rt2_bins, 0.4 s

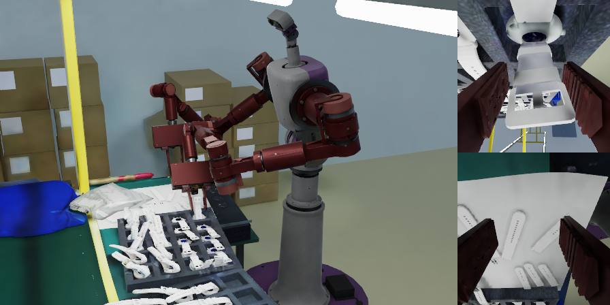R 462 -237 93, -3 24 -97, -100 -8 1, 45. L 421 108 65, -3 70 -71, -100 -4 0, 40. Base. Camera 643 1736 861, -19 -92 -34, -98 20 0

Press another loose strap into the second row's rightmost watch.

0 128 128 128 128 127 128 129 126 145 149 86 125 127 147 128 128 128
